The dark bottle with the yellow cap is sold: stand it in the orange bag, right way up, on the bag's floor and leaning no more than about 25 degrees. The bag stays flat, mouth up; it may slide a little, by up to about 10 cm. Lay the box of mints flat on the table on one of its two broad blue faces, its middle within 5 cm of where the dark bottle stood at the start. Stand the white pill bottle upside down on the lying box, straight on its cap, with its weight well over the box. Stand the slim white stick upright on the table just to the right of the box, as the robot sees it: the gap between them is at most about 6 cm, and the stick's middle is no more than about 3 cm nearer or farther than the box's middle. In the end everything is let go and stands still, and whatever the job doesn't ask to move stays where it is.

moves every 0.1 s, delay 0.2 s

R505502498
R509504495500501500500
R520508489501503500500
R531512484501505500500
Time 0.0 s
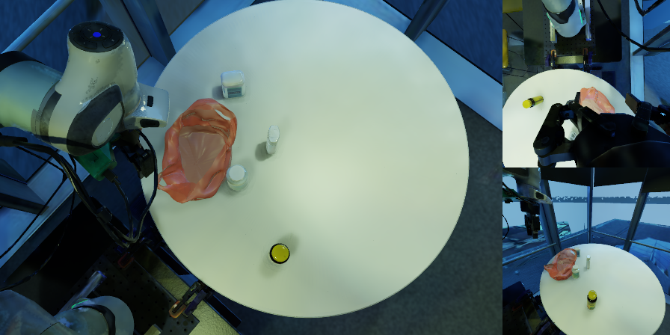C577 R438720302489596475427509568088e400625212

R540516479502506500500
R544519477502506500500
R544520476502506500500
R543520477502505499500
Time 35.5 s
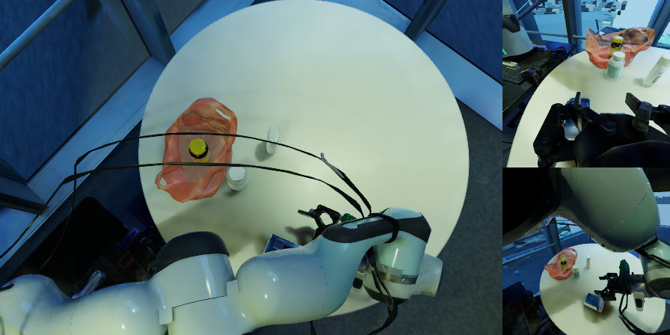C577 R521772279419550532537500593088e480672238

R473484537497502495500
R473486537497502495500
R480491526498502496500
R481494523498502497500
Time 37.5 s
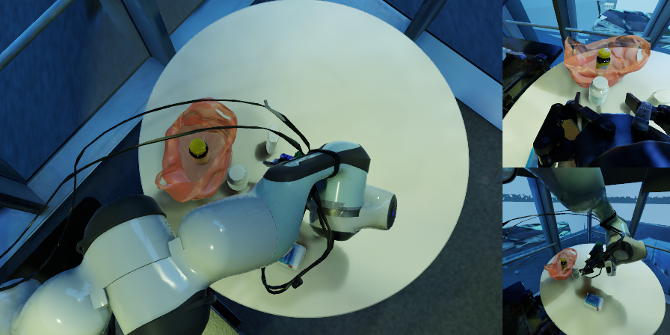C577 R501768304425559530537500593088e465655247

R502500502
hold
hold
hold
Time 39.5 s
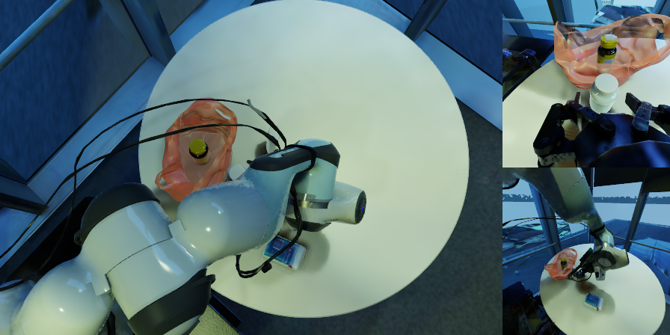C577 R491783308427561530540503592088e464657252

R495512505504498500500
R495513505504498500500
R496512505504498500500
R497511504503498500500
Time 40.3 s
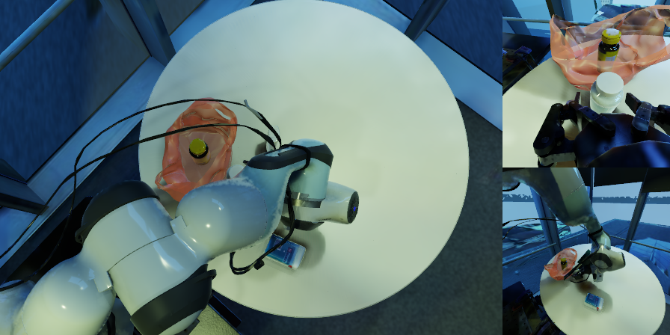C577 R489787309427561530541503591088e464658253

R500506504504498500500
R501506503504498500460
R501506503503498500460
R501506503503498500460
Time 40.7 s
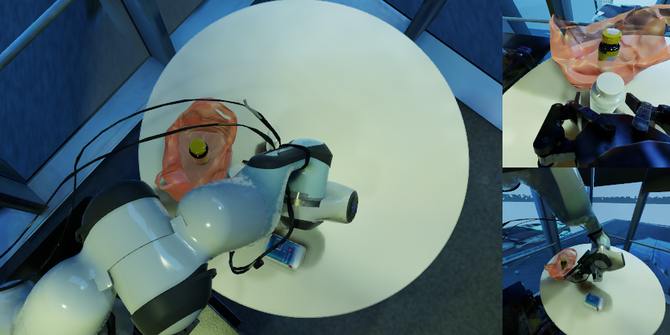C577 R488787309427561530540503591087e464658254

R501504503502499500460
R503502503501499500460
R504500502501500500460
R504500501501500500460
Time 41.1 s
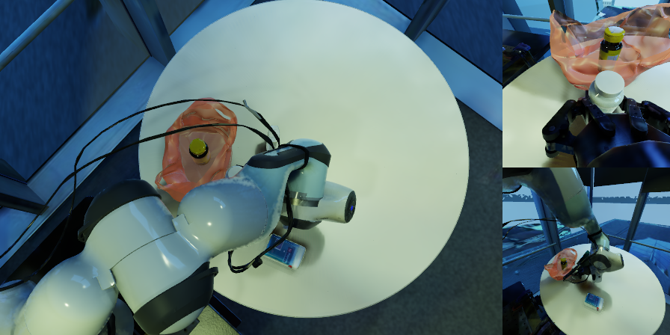C577 R487789310426561530539501592056e464659254

R503500500500500500460
hold
hold
hold
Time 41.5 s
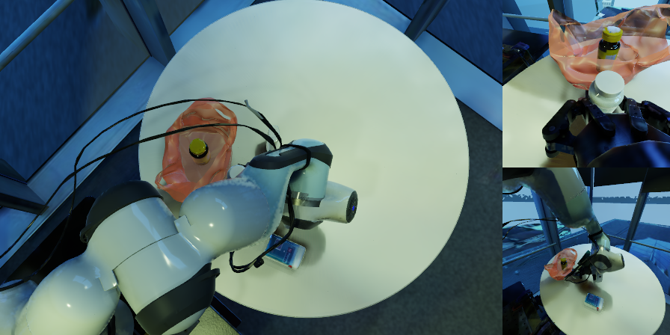C577 R488788310427560531539500592056e465659254

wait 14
R499495499
R499489499
R501478499498501499490
R504466499497501498490
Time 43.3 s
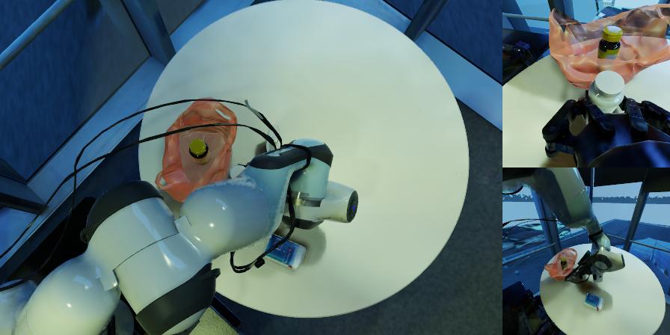C577 R489788310427561531538500592055e465659254

R512458497494503492490
R518453494491505487490
R525457490487507482490
R527464487485508479490
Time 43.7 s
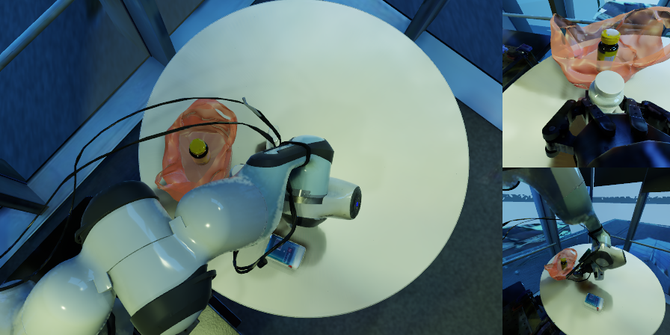C577 R491784310428564528539503592055e463657253

R528473485484509478490
R528480483484509477490
R529486482485509477490
R530489482485509477490
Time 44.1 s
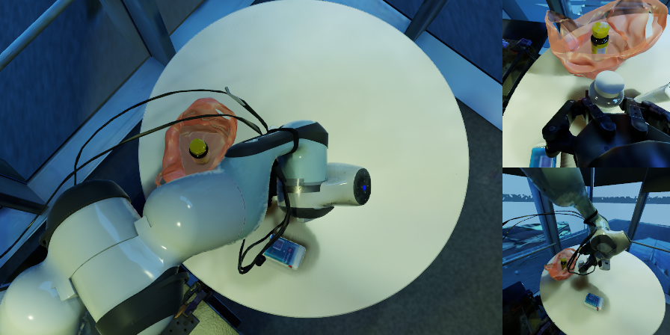C577 R502776307444580520545508589055e455648252

R531491482485509478490
R531492482485509478490
R532492482485509478490
R532493482485509478490
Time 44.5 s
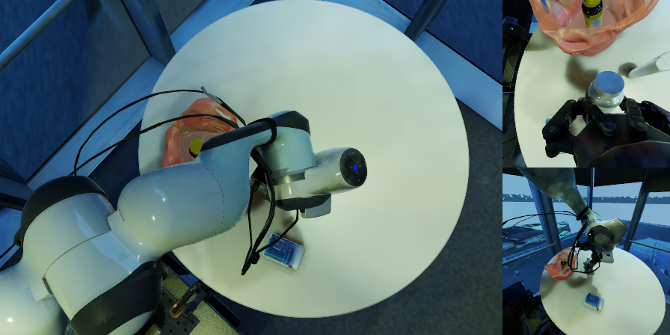C577 R514775303465593508553512584055e449645253

R532493483486509478490
R532494483486508478490
R533497483486508478490
R535500483486508477490
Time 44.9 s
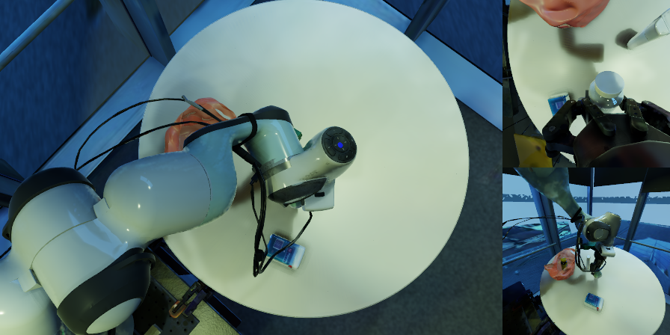C577 R525775298487599493562513577055e445644256

R536504484486508477490
R536507484485508478490
R536511485485508478490
R538513486485507478490
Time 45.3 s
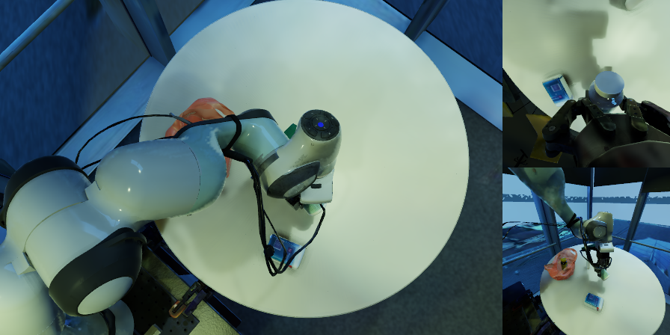C577 R536774293508597477570511571055e442647261

R538518489485507478490
R537522490485506478490
R531526494488505482490
R524527497492503487490
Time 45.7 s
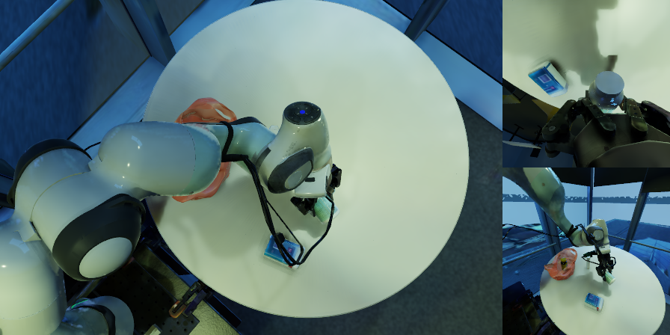C577 R544779289526588461577506564055e440654271

R519524498495502491490
R515513499498501494490
R512508499500500496490
R508505500
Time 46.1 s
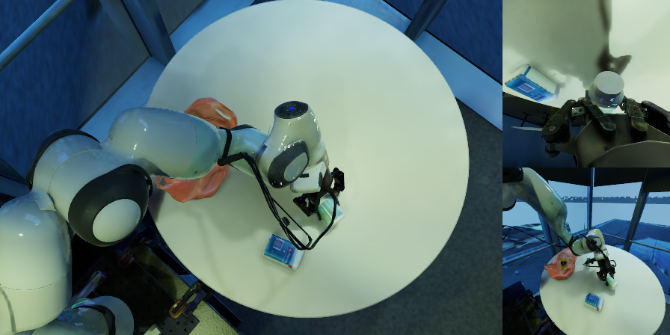C577 R549788287534580451579503561055e439666280

R505505500
R504506500
R503506500
R503507501
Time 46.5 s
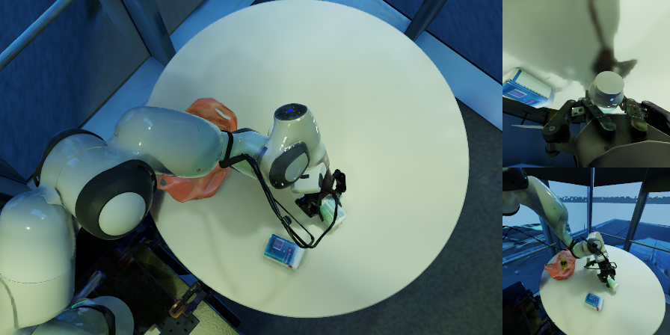C577 R551791287536579451579502561055e440669282

R502508501
R502507502
R502505502
R501504503
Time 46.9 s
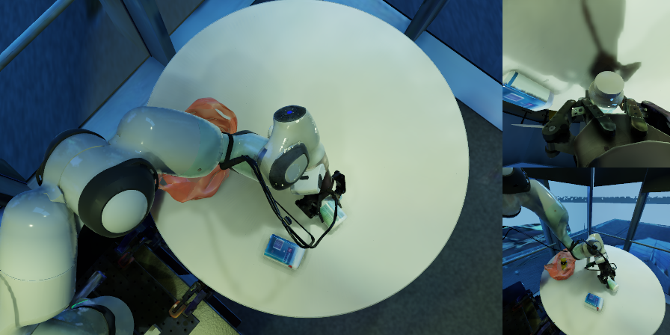C577 R552793287537578450579501561055e440671283

R501503502
R501503502
R500503502
R500503502
R500503501
R500503501
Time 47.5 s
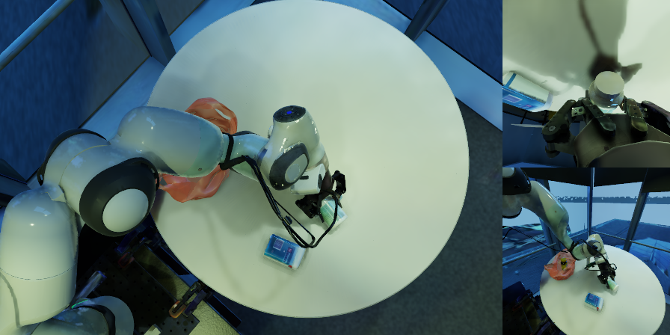C577 R552793287538578450579501561055e440671283

R499503500
R498503501
R497503501
R496503501
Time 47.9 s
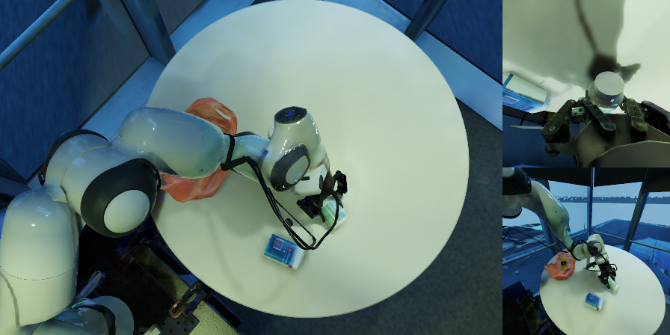C577 R553793287538579451579500561055e440671283

R496503501
R496503501
R496503501500500501515
R496502501500500501515
R496502501500500501521
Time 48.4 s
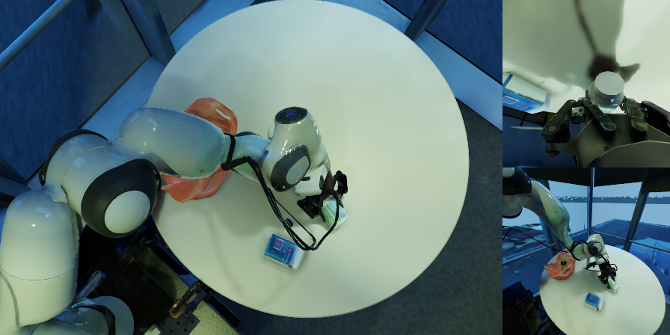C577 R553793287538579451579500561055e441671283

R497501500500500501515
R500497499502500502506
R501495498504500504500
R501495499510500508500
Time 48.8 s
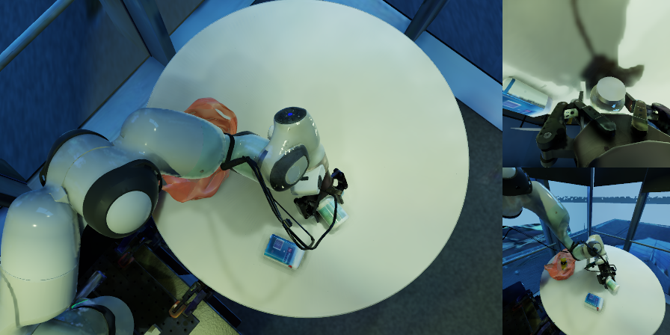C577 R552795288536580452580500561077e441671282

R500493500515499512500
R499491501520498516500
R498488500522498517500
R495487500523498518500
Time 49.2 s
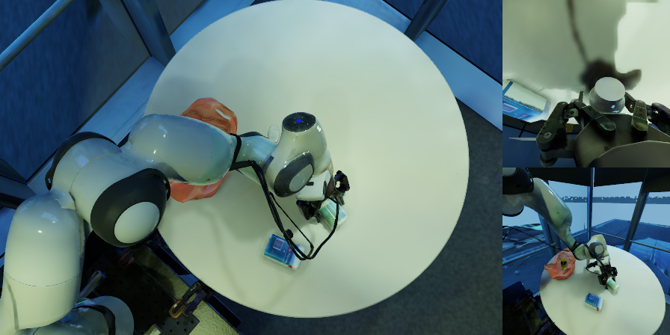C577 R552797288531586459581499559076e446669278

R493487500523497518500
R490489501523497518500
R488492501522497518500
R487493500522497519500
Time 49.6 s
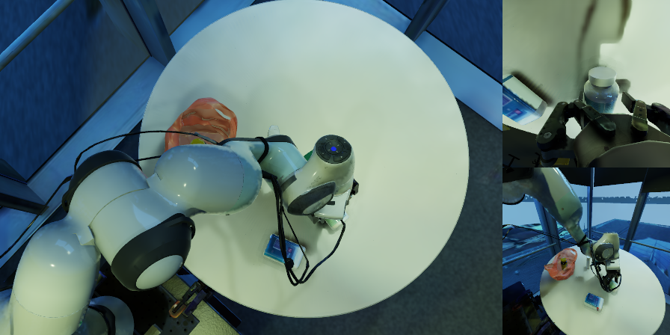C577 R554795289514598484581498558076e457661264

R487494500521496519500
R489494501522496519500
R491494502522496518500
R491495503522497518500
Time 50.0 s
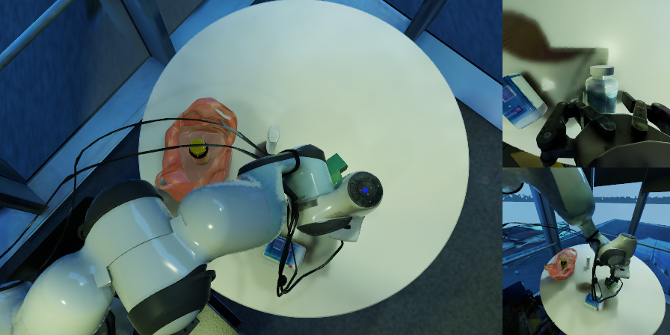C577 R553794288499600504581498558076e465658252

R492496504522497518500
R493499504522496518500
R495502505522496518500
R496505505522496518500
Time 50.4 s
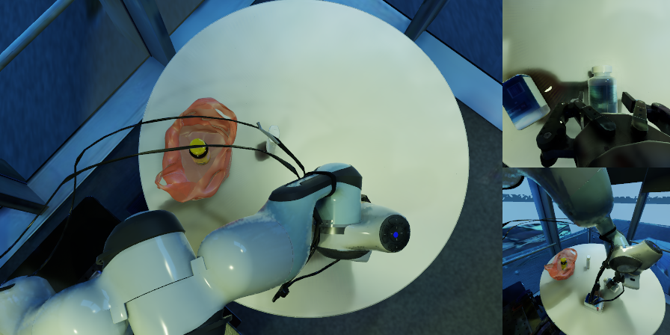C577 R551791288482595527581499558076e471659241

R497506505523497518500
R497507505523497518500
R498506505523497518500
R498506505520497516500
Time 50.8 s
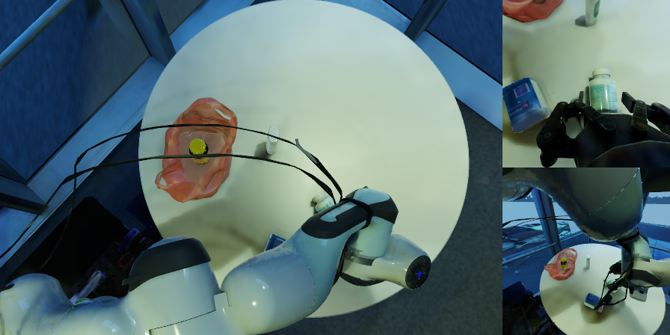C577 R551789289467582547581499558076e478665232

R499506505518497514500
R498507506512497510500
R497506506507496507500
R496506505503496504500
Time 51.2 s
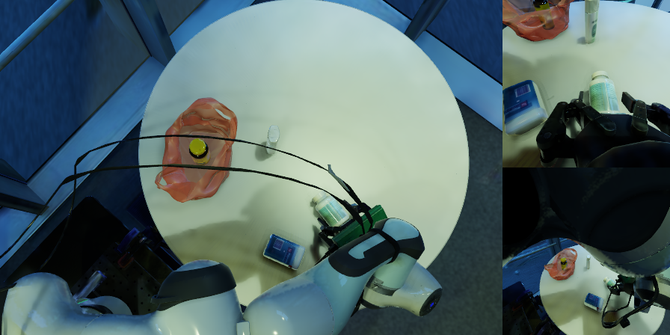C577 R551789289457565562581499558076e484675225

R494505505501496503500
R493505503500497502500
R492505501500497503500
R493506500500497502500
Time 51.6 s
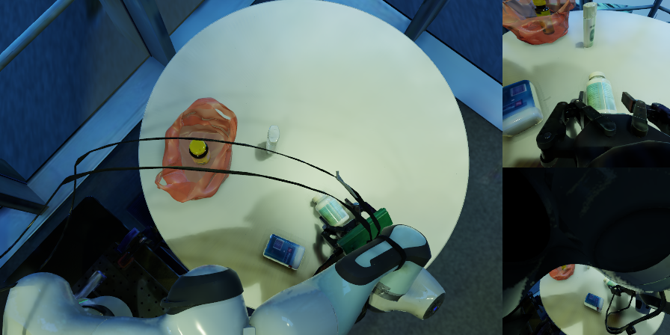C577 R552789290454561565581498559076e486680224

R495506499
R498505498
R499503498
hold
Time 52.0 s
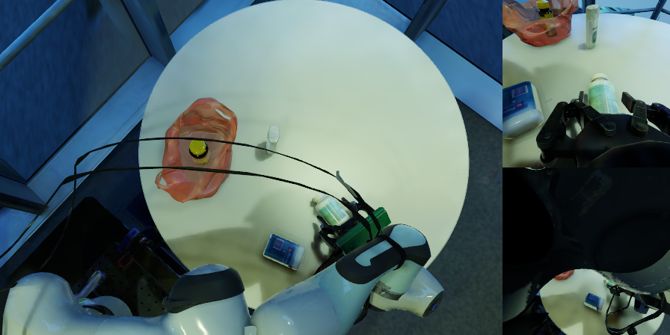C577 R550790291452560564580500560076e487681224

hold
hold
hold
hold
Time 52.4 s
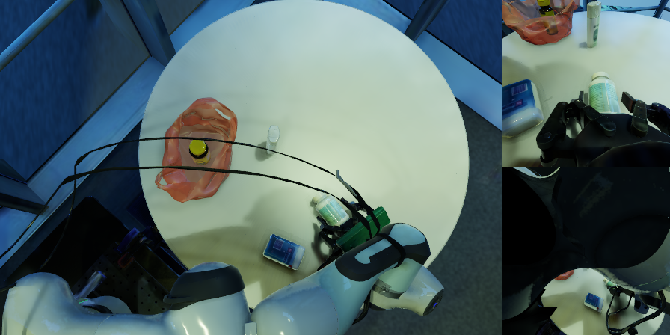C577 R550791290451560563579500561076e487682225

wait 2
R499502500
R499505501
R498506501
R498507501
R499507501
R499506501
R500505501
R500504501
R500503501
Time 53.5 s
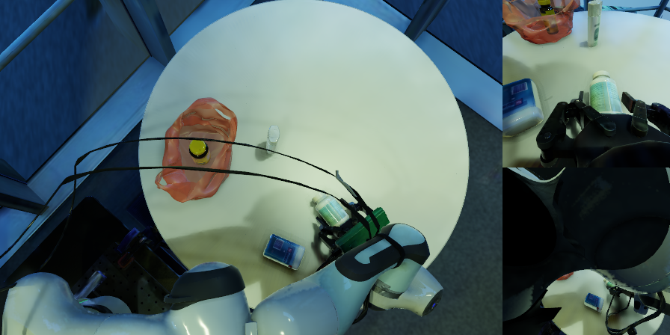C577 R550791290451560563579500561076e487682225

R501503501499501500460
R501503501499501500460
R501502501499501500460
R502502501499501500460
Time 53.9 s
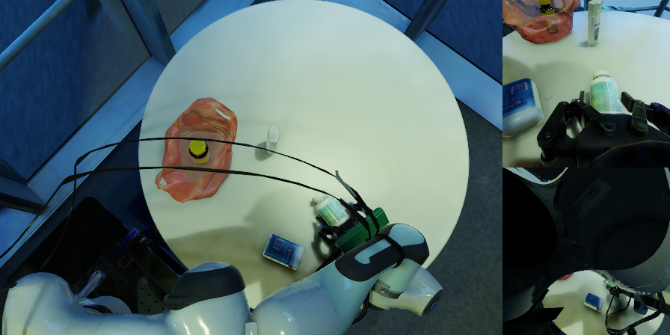C577 R549792290451560563579500561069e487682225

R502501501499501499460
R502501500499501499460
R502501500499501499460
hold
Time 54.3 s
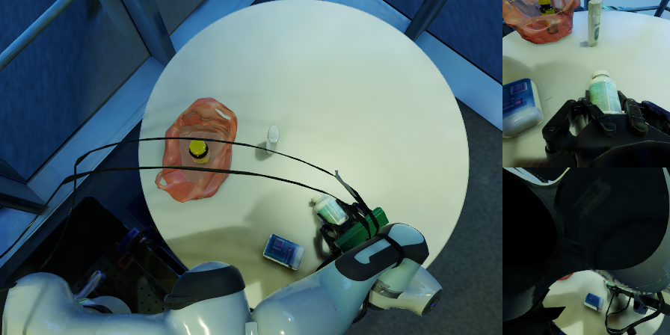C577 R549792290451560563579500561055e487683225

hold
hold
hold
hold
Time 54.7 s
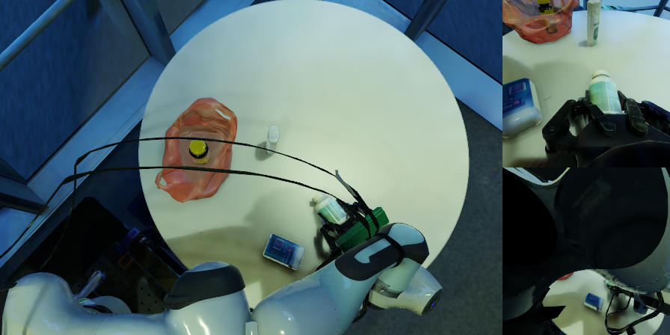C577 R550792291452560563579500561055e487682225

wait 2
R499501499
R499501499
R498501499
R498501499
R498501499
R498496499
R498490499
R497482498498501501490
R495473498497501501490
R492465496491503499490
R489460494485505498490
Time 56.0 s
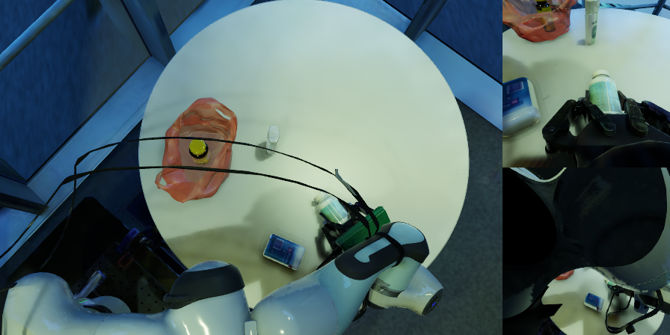C577 R551791291453562563580500560055e486680226

R484459491480507497490
R478459489476508496490
R473462485474508496490
R469465483474509496490
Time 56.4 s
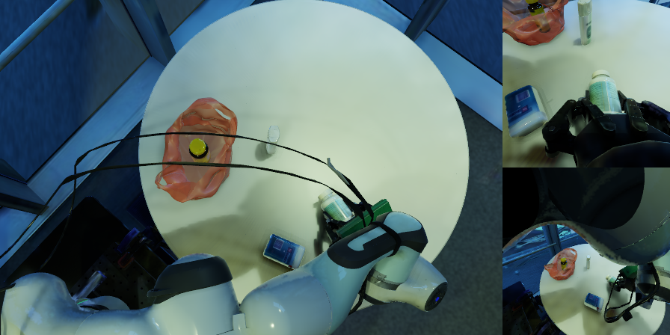C577 R553785290460571557584504554055e482671229

R467468480474509496490
R466471479474509496490
R465474477474509496490
R466476478474510496490
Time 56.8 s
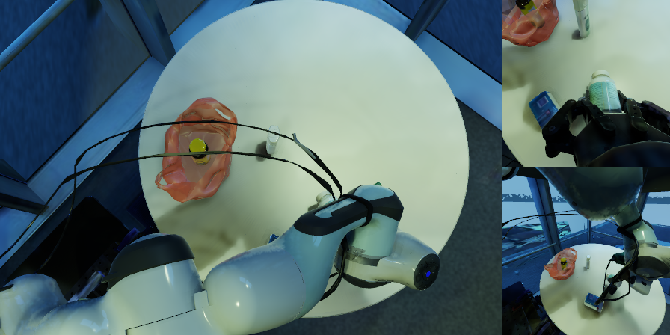C577 R549777286470587540589511544055e471655234

R466478478474510496490
R467479478474510495490
R467480478475510495490
R468481477475510495490
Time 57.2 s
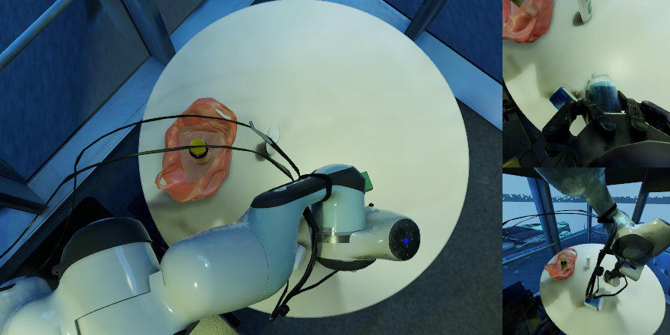C577 R543771281479596518594515530055e459645239

R468482477475510495490
R470483476475510495490
R470485476474510495490
R470486475474510495490
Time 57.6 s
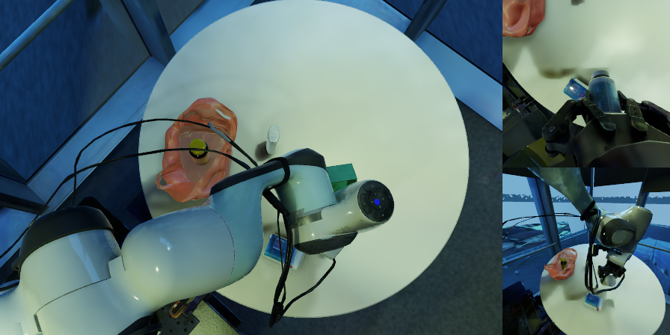C577 R536767275486599495598515516055e450640241

R469488474473510496490
R470489473473510496490
R472494473473510496490
R474498474474510496490
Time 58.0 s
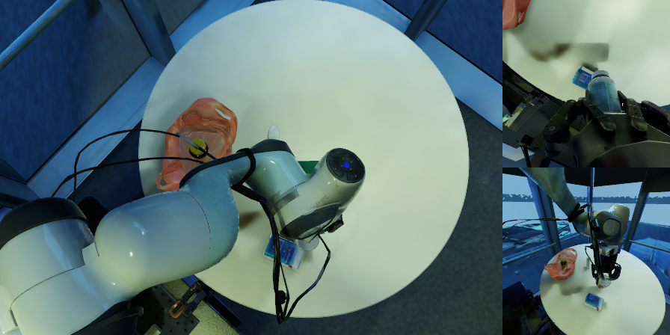C577 R529765270491596472599510503055e444637244

R481498480480508497490
R488503483483506498490
R493506486485505498490
R496507486485504499490
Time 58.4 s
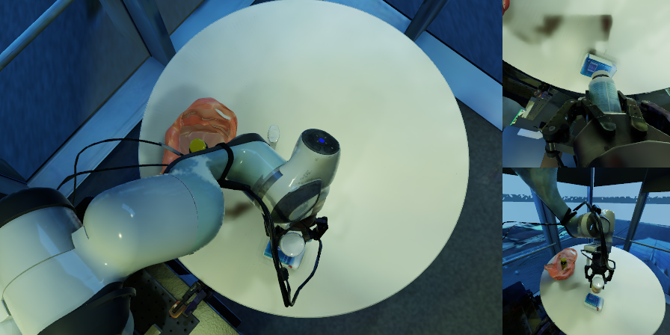C577 R522766265492588454600505493055e442638247

R497506488486504499490
R499505491489503500490
R502503494491502500490
R504502495492501500490
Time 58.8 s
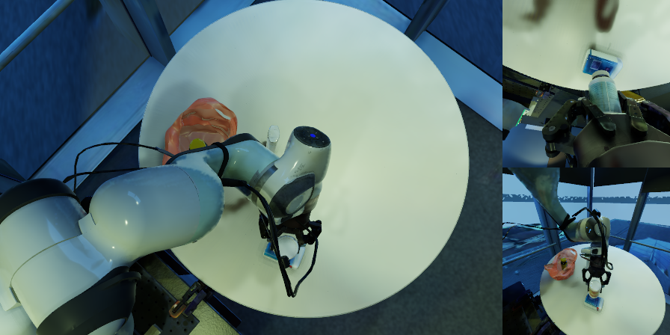C577 R519770262492584446599501488055e442640251

R505502496493501500490
R505500496494500501490
R505498497494500501490
R506495497495500501490
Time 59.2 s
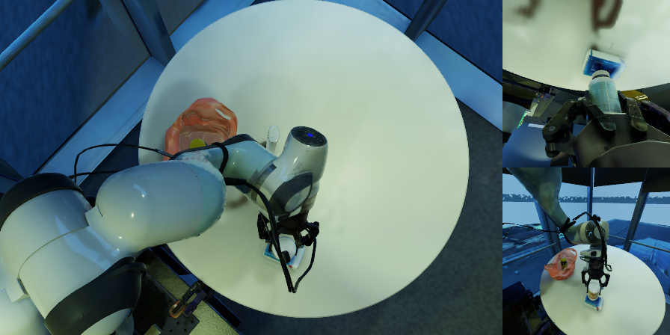C577 R519773261492582444599500486055e443641253

R506494498495500501490
R505493498495500501490
R504494498495500501490
R503495498496500501490
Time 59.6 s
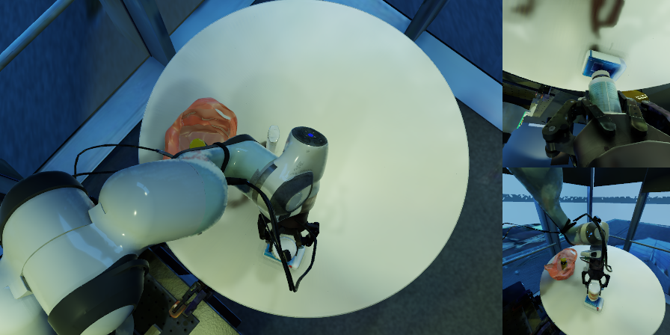C577 R519773261492582443599500486055e444642254

R502497499497500500490
hold
hold
hold
